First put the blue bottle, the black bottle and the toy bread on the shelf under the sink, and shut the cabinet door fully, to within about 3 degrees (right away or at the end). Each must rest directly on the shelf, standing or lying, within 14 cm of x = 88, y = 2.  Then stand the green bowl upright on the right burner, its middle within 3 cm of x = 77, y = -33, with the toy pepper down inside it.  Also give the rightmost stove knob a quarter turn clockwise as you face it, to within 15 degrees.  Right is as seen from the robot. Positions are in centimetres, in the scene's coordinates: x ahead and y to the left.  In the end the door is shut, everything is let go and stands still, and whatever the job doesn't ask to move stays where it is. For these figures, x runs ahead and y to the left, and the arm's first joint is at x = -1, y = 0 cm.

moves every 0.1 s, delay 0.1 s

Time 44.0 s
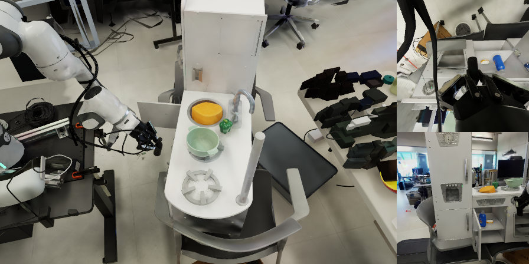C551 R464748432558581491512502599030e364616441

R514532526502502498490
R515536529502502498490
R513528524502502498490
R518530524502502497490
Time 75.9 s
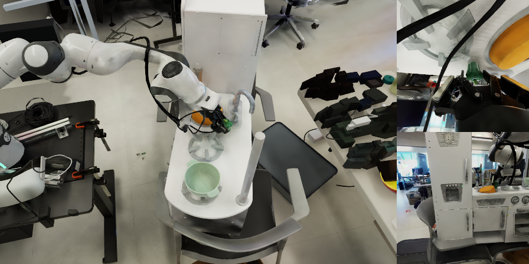C551 R532720437555584504492501600055e380656452

R504501501501500498460
R503502500500500498460
R501502500500500499460
R500502500500500500460
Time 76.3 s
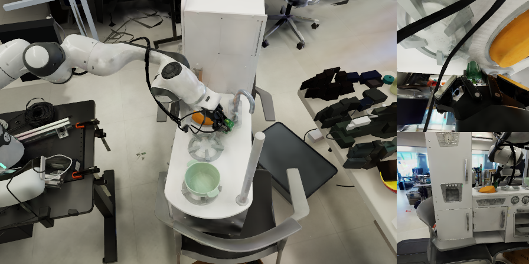C551 R533720438557582504493500600047e381657451

R499502500
R499502500
R499502500
R499502500
R497492501
R495482501
R493467501
R491453501
R488442501
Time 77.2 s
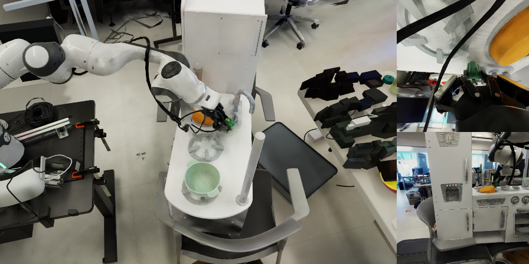C551 R534717438558581504493500600047e380656451

R484438501
R483454499
R483472498500501503490
R484488496499502503490
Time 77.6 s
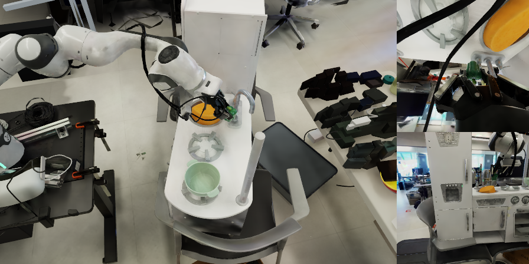C551 R534702439559580506491499600047e379650452

R485497495499502503490
R486498496498501503490
R488496496498501503490
R489494497
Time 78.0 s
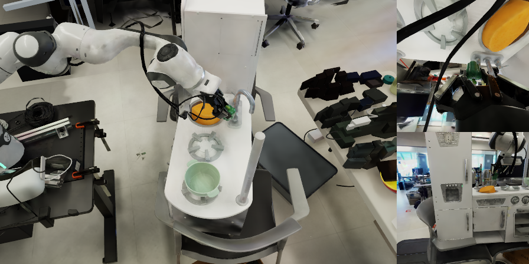C551 R533702439558581505492500600047e378648453

R491495496
R494498495
R497501496
R499502497
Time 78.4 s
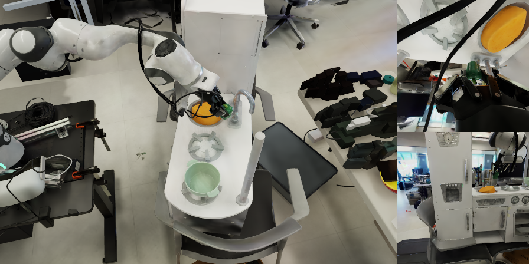C551 R530700439557582504492500600047e377645455

R501502499
R502501501
R502500502
R502500502
R502500501
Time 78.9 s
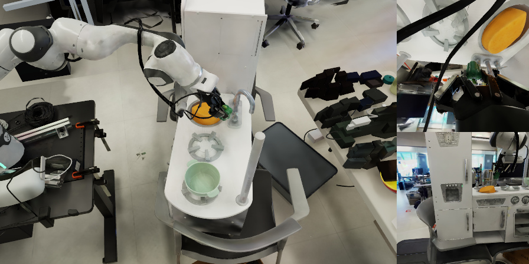C551 R530700438556582504493500600047e376645455

R503500501
R503500500
R503500500
R503500500
R503500500
R498499486500501500490
R493498471500502500490
R493498472
R488497464500502500490
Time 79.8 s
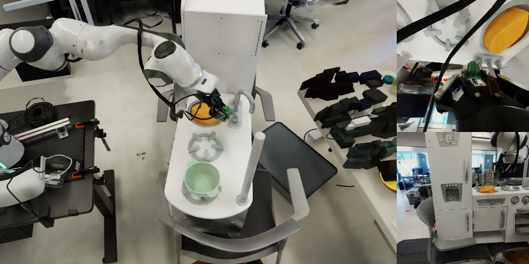C551 R530700435556583503494501600047e377645454

R484495462501503501490
R481493459502503501490
R479492456502503501490
R477492455502503501490
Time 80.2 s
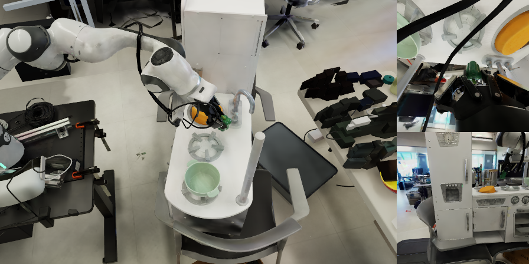C551 R527699423556583500497502600047e377642452

R476493455503503501490
R476494456503503501490
R476495457504503501490
R476494457504503501490
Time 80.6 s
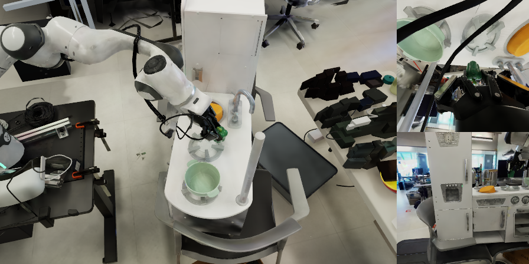C551 R523698408555584497501503600047e376639450

R477494458504503500490
R477493458503503500490
R477493458503503500490
R478494458503503500490
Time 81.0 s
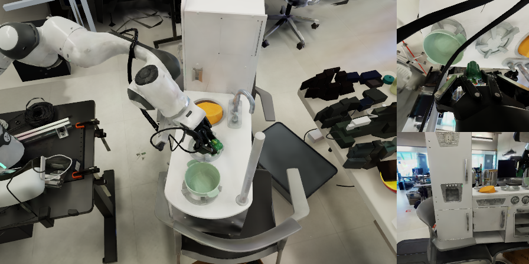C551 R518696394553584495505503600047e376636447

R478494458504503500490
R480494464504502500490
R482499468504502500490
R484504472503501499490
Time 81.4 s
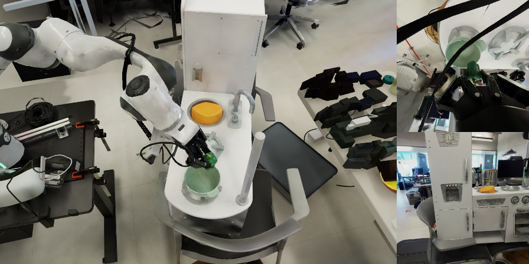C551 R513696380552585493509503600047e376634443

R488514481503501499490
R490521488503500499490
R494518496503500499490
R497519500
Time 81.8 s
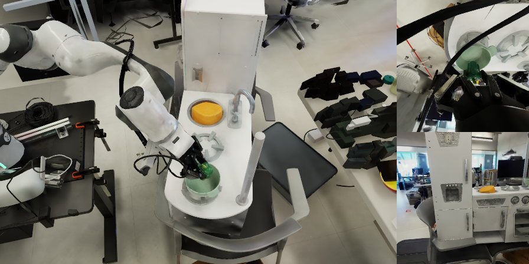C551 R509699373551586493510502599047e376633441

R500518501
R501518500
R501515498500500497490
R501513497500501497490
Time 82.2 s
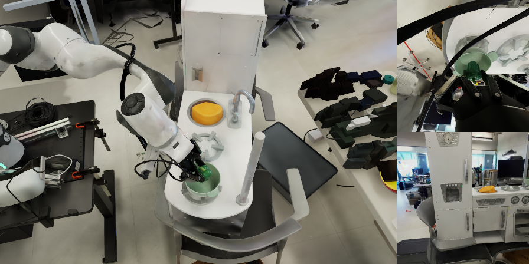C551 R509704374550587495509501600047e377634441

R501511497500501497490
R501511497500501497490
R502511497500501496490
R501511497500501496490
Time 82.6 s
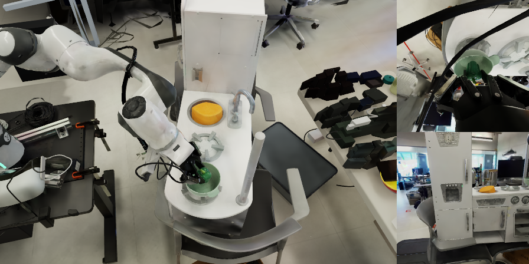C551 R509707374550587495510501600047e377636441

R501510496500501497490
R501507496
R501504496500500497490
R502501497500500497490
